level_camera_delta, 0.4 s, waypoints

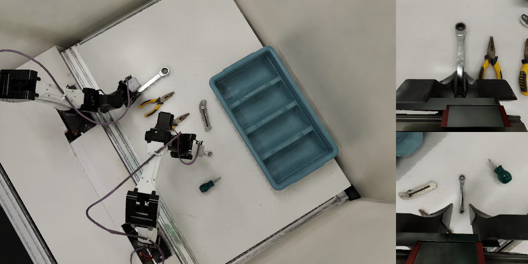R -32 1268 88, 70 71 -14, -17 -2 -98, 44. L -250 1316 335, 66 52 54, 63 1 -78, 19. Camera 1340, 0 99 12, 100 0 0

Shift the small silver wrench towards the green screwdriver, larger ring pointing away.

R500502501500500500499 L500500500500500500516
